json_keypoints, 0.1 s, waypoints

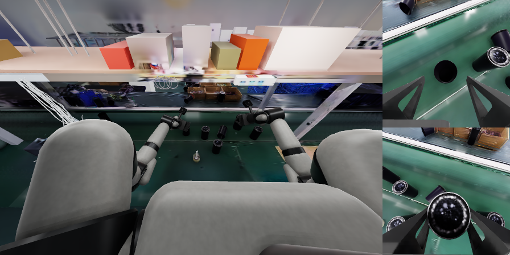R 610 -268 206, 67 23 -71, 33 -94 1, 61. L 641 115 126, 62 -36 -70, -50 -87 0, 89. Base. Camera 63 58 673, 71 0 -71, 1 -100 1
{"right": {"points": [529.7, -295.5, 291.2, 596.3, -229.5, 206.0, 623.4, -305.8, 206.6]}, "left": {"points": [566.8, 158.1, 210.2, 613.3, 68.0, 125.8, 667.9, 162.9, 125.7]}, "base": [0.0, 0.0, 0.000]}

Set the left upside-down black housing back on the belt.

{"right": {"points": [550.1, -317.0, 287.8, 631.5, -285.8, 203.1, 637.3, -325.3, 203.5]}, "left": {"points": [566.6, 158.5, 210.0, 613.1, 67.7, 126.3, 668.0, 163.0, 125.5]}, "base": [-0.2, 0.0, 0.000]}
